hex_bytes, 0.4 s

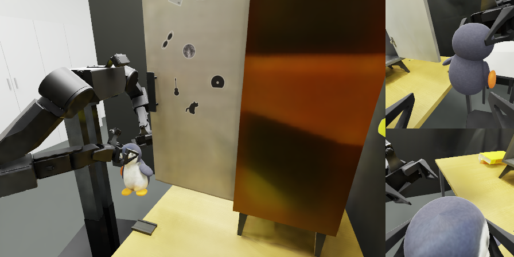R -281 427 863, 65 31 69, 73 1 -69, 88. L -248 472 1007, 18 2 -98, -97 16 -17, 99. Base. Camera 653, 0 34 94, 100 0 0

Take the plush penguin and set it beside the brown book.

82479A8EC8397D87F07F68168A47EF79F827814000800800800
